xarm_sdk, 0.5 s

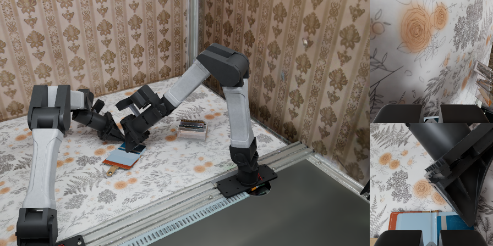R 304 -26 21, 41 60 -69, 63 -73 -26, 0. L 370 -37 17, -14 -77 -62, -9 -62 78, 0. Camera -630 252 762, 74 -39 -55, -47 -88 0
right.set_servo_cartesian([303.9, -25.6, 21.4, -159.0, -42.7, 26.0])
right.set_gripper_position(0)
left.set_servo_cartesian([370.3, -37.1, 17.4, 128.6, 1.1, -9.7])
left.set_gripper_position(0)

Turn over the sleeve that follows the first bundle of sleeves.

right.set_servo_cartesian([304.4, -25.9, 16.3, -159.5, -42.9, 26.5])
left.set_servo_cartesian([370.2, -33.6, 41.2, 129.8, 0.4, -10.2])
